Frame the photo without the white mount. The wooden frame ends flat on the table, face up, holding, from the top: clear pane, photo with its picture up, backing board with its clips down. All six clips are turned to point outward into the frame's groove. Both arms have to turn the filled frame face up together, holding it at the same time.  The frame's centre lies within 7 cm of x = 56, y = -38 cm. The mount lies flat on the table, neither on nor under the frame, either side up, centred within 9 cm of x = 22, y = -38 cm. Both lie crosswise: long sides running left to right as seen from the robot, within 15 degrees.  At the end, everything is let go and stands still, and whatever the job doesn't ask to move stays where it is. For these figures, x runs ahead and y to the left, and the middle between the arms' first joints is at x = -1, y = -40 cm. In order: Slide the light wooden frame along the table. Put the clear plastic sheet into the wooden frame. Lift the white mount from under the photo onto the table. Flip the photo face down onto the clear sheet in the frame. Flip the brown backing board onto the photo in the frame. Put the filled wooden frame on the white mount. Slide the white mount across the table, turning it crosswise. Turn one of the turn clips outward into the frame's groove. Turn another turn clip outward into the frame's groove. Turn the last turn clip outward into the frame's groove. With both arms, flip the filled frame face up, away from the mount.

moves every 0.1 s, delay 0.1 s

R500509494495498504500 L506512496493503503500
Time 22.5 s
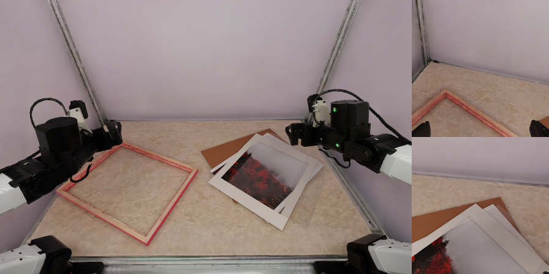C540 R576599381485543589599500516091 L418593372499521598597476506091

R501518487490497508500 L512524493487505505500
R506530477483497516486 L524537487478510509490
R512536469479497522486 L535542482472515510490
R518540463476499531477 L547543478466519511483
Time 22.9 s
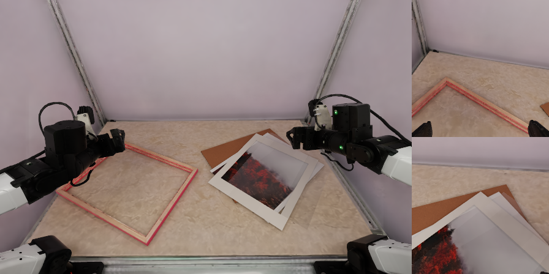C540 R578606377480551583598512516078 L423603369504537593599484502082

R520542459476500538486 L554542475463522511489
R522544461478501544477 L558546473460522512482
R522543463482502547486 L558548471458522513489
R524542468489504549485 L555549470458520514483
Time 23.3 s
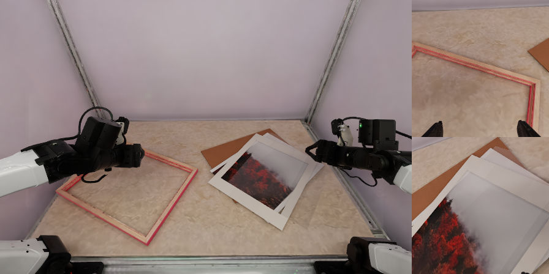C540 R590618368470559575590543502056 L439616364515567573599494485064

R525540472495506550493 L553545470458518513489
R524540479501508546495 L551546471459516514491
R524536487506509541500 L549547472458515515500
R516532493508508533500 L543545477463513515500
